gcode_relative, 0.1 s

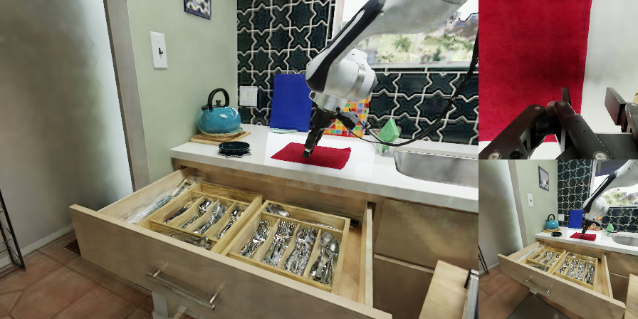R 560 -226 43, 30 8 -95, -27 96 0, 43. Camera 131 530 310, 68 -66 -33, -70 -72 0

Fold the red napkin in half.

G91 G1 X0.7 Y0.2 Z-3.0 A0.0 B0.0 C0.2 S43.7
